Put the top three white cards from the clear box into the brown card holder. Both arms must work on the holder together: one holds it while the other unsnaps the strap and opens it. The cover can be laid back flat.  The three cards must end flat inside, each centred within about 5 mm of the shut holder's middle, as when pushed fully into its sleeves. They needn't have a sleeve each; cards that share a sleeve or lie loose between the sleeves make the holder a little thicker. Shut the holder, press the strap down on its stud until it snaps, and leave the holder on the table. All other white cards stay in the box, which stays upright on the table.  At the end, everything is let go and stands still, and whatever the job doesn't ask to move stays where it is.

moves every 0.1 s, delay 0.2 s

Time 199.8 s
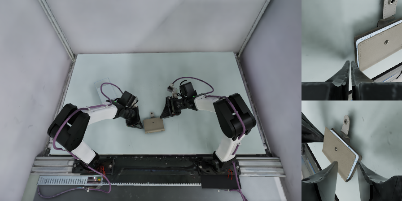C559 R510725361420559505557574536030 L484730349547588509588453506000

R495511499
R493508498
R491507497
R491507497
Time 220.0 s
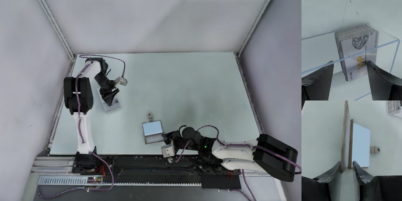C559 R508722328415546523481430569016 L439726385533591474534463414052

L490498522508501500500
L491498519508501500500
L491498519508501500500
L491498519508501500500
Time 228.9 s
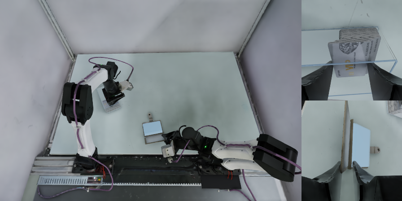C559 R508722328415546523481430569016 L439725385505600499542496409054

L498496506
L498491506
L498486506
L499486506
L499486506
L498487506
L498487506
L498486506
L499487506
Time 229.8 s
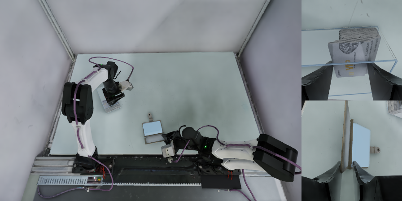C559 R508722328415546523481430569016 L440725385505600498542496409054

L498489505
L498492501
L498495499
L498495499
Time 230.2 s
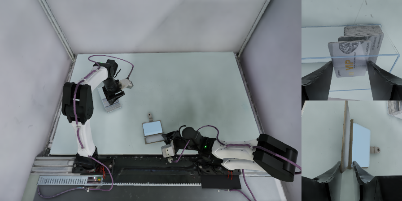C559 R508722328415546523481430569016 L440723387505600500542498409054

L498495499
L498495499
L499496500
L499496500
L500497500
L500498500
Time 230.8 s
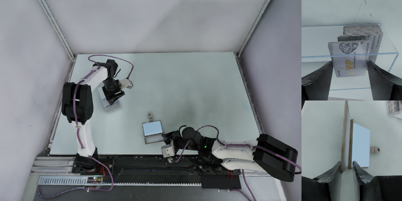C559 R508722328415546523481430569016 L440722387505600500542498409054

hold
hold
hold
L499492500
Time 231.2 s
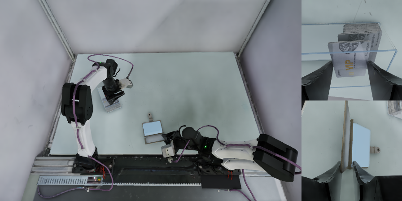C559 R508722328415546523481430569016 L440722387505600501542498409054

L499484500
L500477500
L500473500
L500473498
L499474497
L499473495
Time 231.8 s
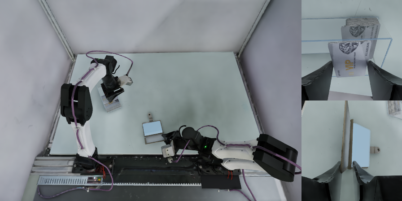C559 R508722328415546523481430569016 L440714388506600502542500409054

L499472495
L512476488
L525482481
L527490479497500500500
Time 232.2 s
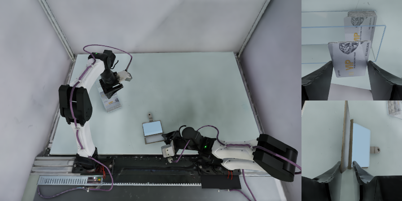C559 R508722328415546523481430569016 L440705388506600503542501409054

L535496477497502500500
L536502476497502500500
L534505477
L538508474497502501500
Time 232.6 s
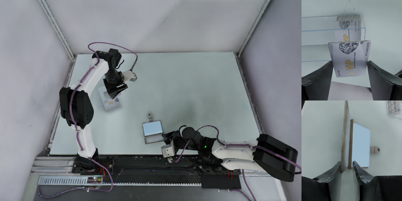C559 R508722328415546523481430569016 L449701383506600503538500408054

L539509475498502501500
L535509477
L536509477498501501500
L537508479499501500500
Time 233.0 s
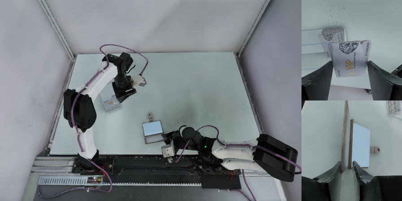C559 R508722328415546523481430569016 L461701375506600500533498406054

L535509481
L537509480499501500500
L539510480499501500500
L536510482499501501500
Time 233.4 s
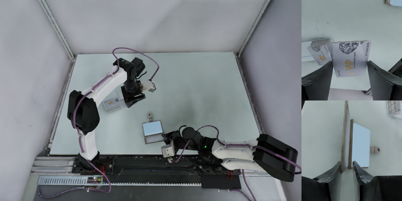C559 R508722328415546523481430569016 L472701369506600500529498404054

L540511482500501501500
L542511483500501501500
L540513486499501501500
L540517485499501501500
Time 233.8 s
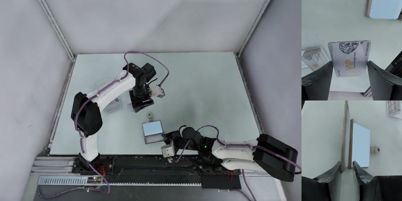C559 R508722328415546523481430569016 L483701362507600500524498403054

L539520483499501502500
L536520484499501502500
L532531484500502501500
L524539487500501501500
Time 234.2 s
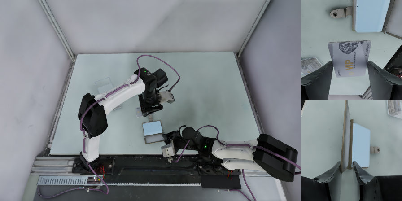C559 R508722328415546523481430569016 L493702355506600499519497402054

L516545488500501501500
L510539492
L509535494
L509532496
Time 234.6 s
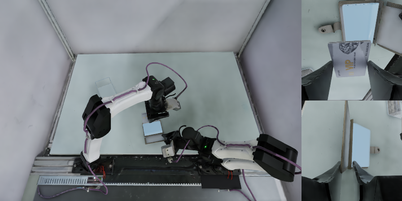C559 R508722328415546523481430569016 L498710350506600498516497401054

L507533494
L506531493
L505528494
L504527495
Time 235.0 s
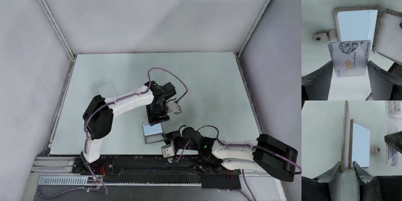C559 R508722328415546523481430569016 L499714349507600499516497401054

L503526495
L503524495
L503524494
L503522495
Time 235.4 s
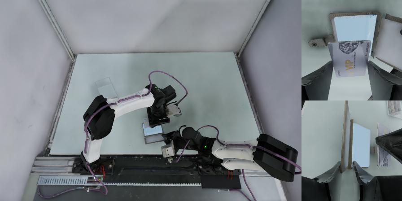C559 R508722328415546523481430569016 L499718348507600499516498401054

L502520496
L502518497
L500517497499499503500
L499517496499499503500
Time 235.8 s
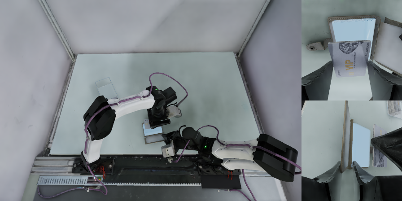C559 R508722328415546523481430569016 L500719348508600499516498401054

L499517496499499503500
L499517496499500503500
L500513498499500503500
L500507500
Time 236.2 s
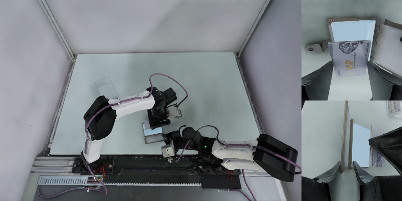C559 R508722328415546523481430569016 L500722347507600499516498401054

hold
L501498501
L500497501
L500497501
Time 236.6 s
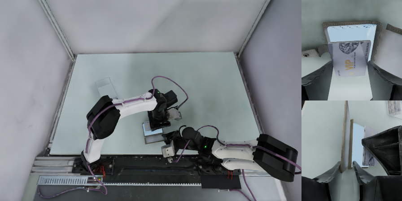C559 R508722328415546523481430569016 L500724347505600498516498401054

L500497501
L500497501
L500497501
L500497501
L500497501
L500497501
L500500499
L500503499
L500503498
L499506497500499500500
L498509496
L498509496
L498507496
L500504497
L500504497
L499504497
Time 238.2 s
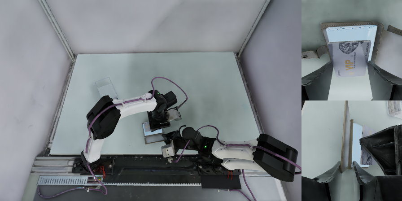C559 R508722328415546523481430569016 L500725346505600498517497401054

L499504497
L499503497
L500501498
hold
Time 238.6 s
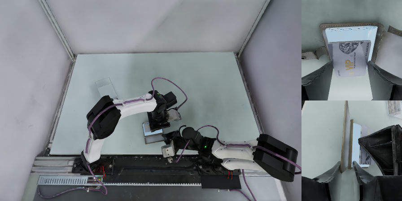C559 R508722328415546523481430569016 L499727346504600498517497402054

hold
hold
hold
hold
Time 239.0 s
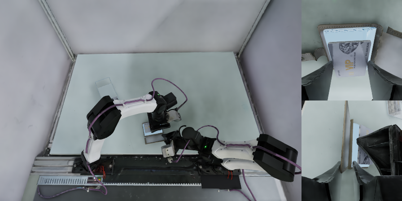C559 R508722328415546523481430569016 L500727346505600498517497402054

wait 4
L500501500
L499505499
L499505499
L500504500
L502501501
L502501501501500499514
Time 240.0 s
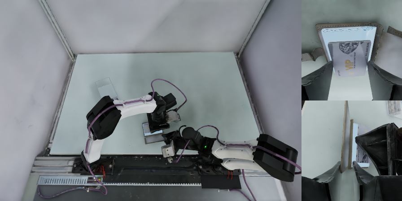C559 R508722328415546523481430569016 L499728345504600498517497402054

L502501501501500499508
L502501501500500499506
hold
hold
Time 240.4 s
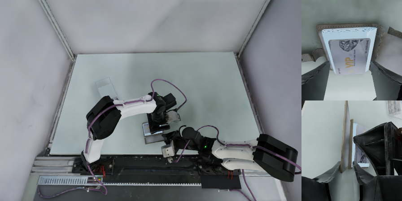C559 R508722328415546523481430569016 L499728345505600498517498402062

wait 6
L501494500
L501488500
L501478500
L501469500
L496467499504499493500
L491469497508498487500
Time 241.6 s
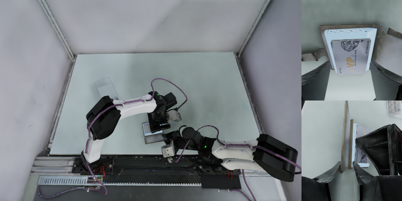C559 R508722328415546523481430569016 L500725346506600499517498402062

L485474495511497482500
L485481497512496478500
L489490501513496476500
L490496503513496475500
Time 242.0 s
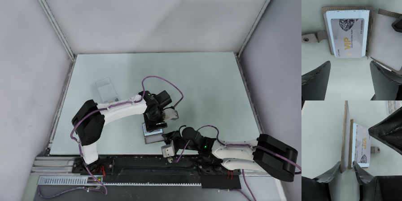C559 R508722328415546523481430569016 L495715343519598508518504402062

R502496502493503500504 L492499505514496474500
R504492503486507500500 L494500505515496473500
R503489506480510501508 L497499506515496472505
R499487506476511502506 L498498506516496472505
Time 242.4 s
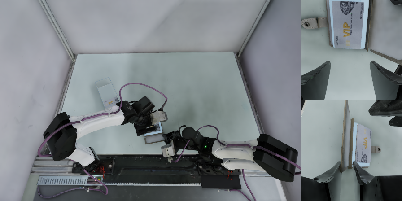C559 R509721330416548525484434573019 L486716340541588522524512404062

R498493505473510501509 L498497507516497472505
R497498504471510500505 L497496506516497472500
R496498505470509500505 L496495506516497472500
R496498505470509501500 L496494506516497471500
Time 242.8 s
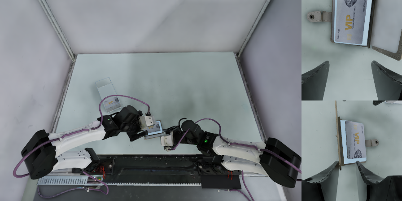C559 R509717334417550526495447585028 L481718339557575533531518407067

R496497506470509502500 L501492506512498478500
R495497506470509502500 L507490507508499485500
R494499506470509502500 L511487508505501491500
R494499507471509502500 L509493506503501495500
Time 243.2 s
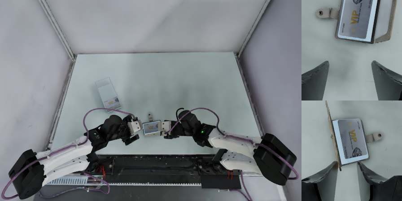C559 R508716339420555522506471595030 L478717339570556544538522410067

R494500506471509503500 L506497504501501497500
R494501506471509503500 L504499503
R494501507471509503500 L503500503
R494502507471509503500 L502499501
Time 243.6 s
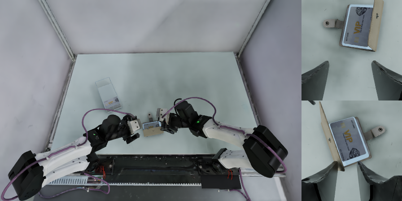C559 R507717344421559518518495598030 L479716340572553544538522410067

R494502507471510503500
R494503506471510504500
R494504506471509504500 L498501500
R494505506471509504500 L498502500
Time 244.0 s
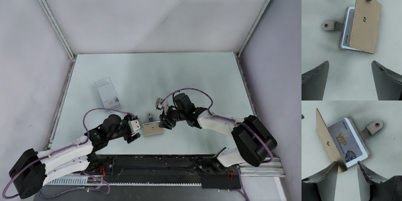C559 R505718349422561513530519593030 L480716340573553544538522410067

R494506506471509504500 L498502499
R495506505472510504500 L499502499
R500506507479506503500
R504506509486503503500
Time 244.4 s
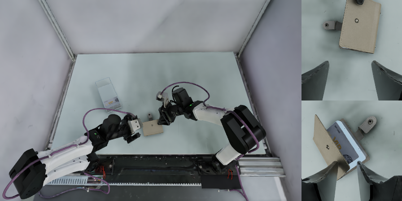C559 R505722353422562507540542582030 L480716340573553544538522410067

R504502513485503503500 L512502500
R503500514481505504500 L524504499
R498498515477507504517 L535505501
R495498512474508504517 L540503504
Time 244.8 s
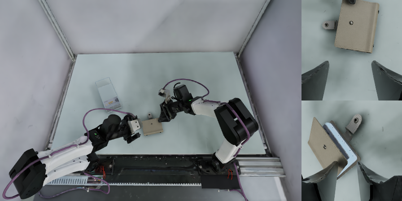C559 R506725359422562505545552572030 L482717339574553542537522410067

R490499508472508504513 L532494512504495496500
R486500505472508504500 L524486517507494493500
R483501502471509504500 L516487518507494492500
R480502499471509504500 L511495514506496494500
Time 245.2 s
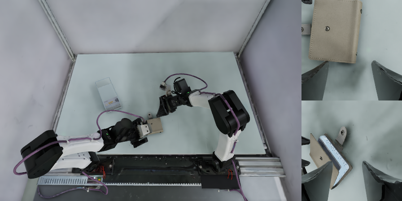C559 R504726366420560500550566555047 L489724337571559539534520408067

R479501498472509504500 L508499512504497496500
R480500497475508503500 L504502510503497497500
R483501495478507503500 L501502510503498498500
R487501493485504502500 L500503507502498499500
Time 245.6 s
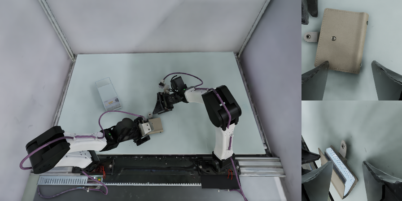C559 R500727369418558495554578532047 L491724339573555542536521409067

R491501492490501501500 L498505505501498501500
R493501492494499501500 L498505503
R494501493496498501500 L496508501499499503500
R495501493496498501500 L495511501499499503500
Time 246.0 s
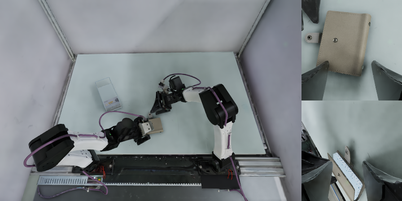C559 R498727369418556494554581521047 L491725340573553543537521410067

R495501494497498501500 L494513500498499504500
R496500494497498501500 L494512500498499504500
R498500495 L494512499498500504500
R499501496 L493512498498500505500
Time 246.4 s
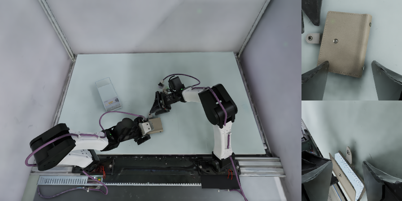C559 R497727368417556492553582520047 L492725341573553543538521410067

R501500498 L493512498498500505500
L493512498498499505500
L493512498498499505500
L494511498498499505500
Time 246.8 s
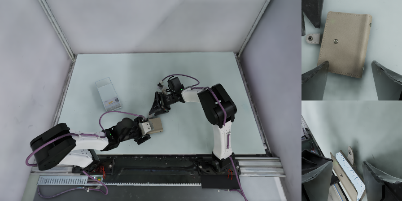C559 R496727367417555491553583519047 L492725341573553543538521410067

L493511498498499505500
L494510498498499504500
L493510498498499504500
L493510498498499504500
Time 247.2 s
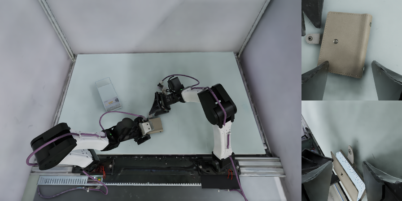C559 R496727367417555491553583519047 L492725341573553543538522410067

L493510497498499504500
L494510497498499504500
L494510497498499504500
L494509497498499504500
L494509497498499504500
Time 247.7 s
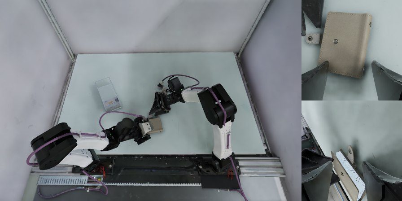C559 R496727367417555490553583519047 L492725341573553543538522410067

L494509497498499504500
L494509497498499504500
L494509497497499504500
L494509497497500504500
L494509497497499503500
L495508497498500503500
L495508497498500503500
L495508496497500503500
L494508496497500503500
L494508496497499503500
R494501499 L494508497497499503500
R489501498 L495507497498499503500
R486500497 L495507497498499503500
R483500497 L495507497498500503500
R483500498 L495507497498500503500
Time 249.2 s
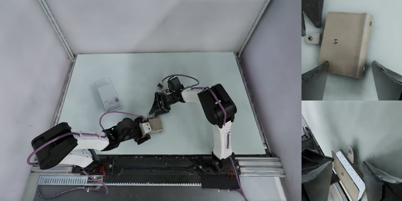C559 R496728366417555490553583519047 L492726341573553543537522410067

R484499500 L496507497498500502500
R486497502 L496506497498500502500
R487496503 L496507497498500502500
R489492504 L496506497498500502500
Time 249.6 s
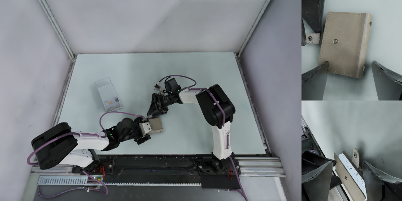C559 R492728365418556489554582520047 L492726341573553543537522410067

R490487504 L496506497498500502500
R491483503 L496506497498500502500
R491481500 L496506497498500502500
R492478497 L496506497498500502500
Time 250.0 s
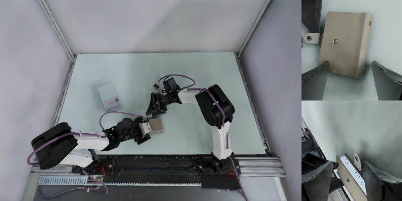C559 R491727366418557490554582520047 L492726341573553543537522410068

R492475494 L496506497498500502500
R493474492 L496506497498500502500
R493474490501500503500 L496506497498500502500
R493476489501500504500 L496506497498500502500
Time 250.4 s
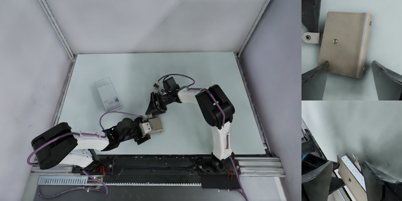C559 R491726366419558491556581519048 L492726341573553543537522410068

R494480489500499504500 L496506497498500502500
R495486490499499503500 L496506497498500502500
R496489492499500503500 L496506497498500502500
R497490492498500503500 L496506497498500502500
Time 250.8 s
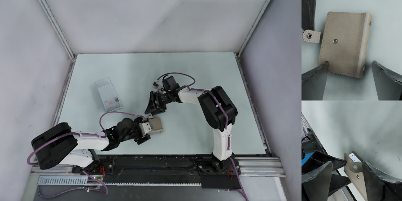C559 R490722365419558492555581521048 L492726341573553543537522410068

R497490492498500503500 L496506497498500502500
R497491492498500503500 L496506497498500502500
R496491493 L496506497498500502500
R496492496 L496506497498500502500
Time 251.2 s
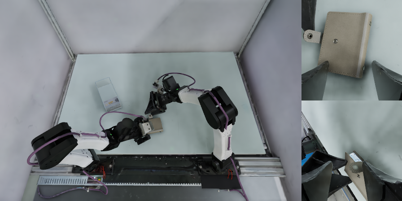C559 R491721364419557491555581519048 L492726341573553543537522410068

R497494499 L496506497498500502500
R499497501 L496506497498500502500
L496506497498500502500
L496506497498500502500
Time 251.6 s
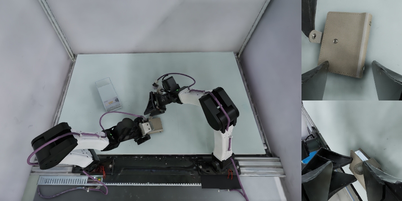C559 R489720363417556490553582519048 L492726341573553543537522410068

L496506497498500502500
R501498496 L496506497498500502500
R501496491 L496506497498500502500
R503497488501500500493 L496506497498500502500
R503500486501500499493 L496506497498500502500
